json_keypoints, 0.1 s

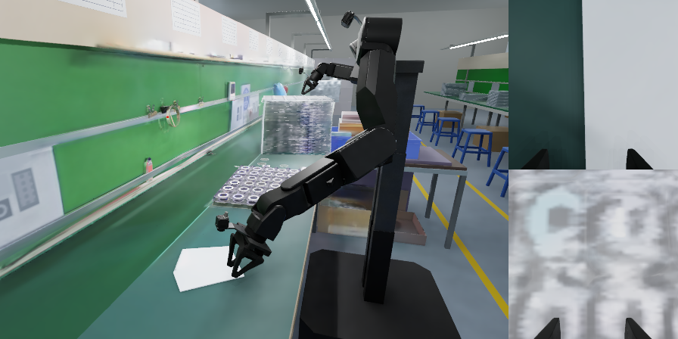R 307 -595 360, 57 13 -81, 21 -98 0, 34. L 317 675 32, 47 32 -83, 56 -83 0, 40. Camera 113 1248 472, 25 -92 -31, -97 -26 0
{"right": {"points": [238.7, -610.5, 457.7, 301.5, -568.9, 360.5, 312.9, -621.7, 360.2]}, "left": {"points": [261.0, 636.8, 131.3, 333.7, 649.8, 32.1, 300.3, 699.5, 32.2]}}

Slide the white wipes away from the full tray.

{"right": {"points": [238.9, -610.7, 457.9, 301.5, -568.8, 360.7, 313.0, -621.9, 360.3]}, "left": {"points": [259.7, 634.4, 125.0, 332.1, 647.2, 25.5, 298.5, 697.3, 25.8]}}
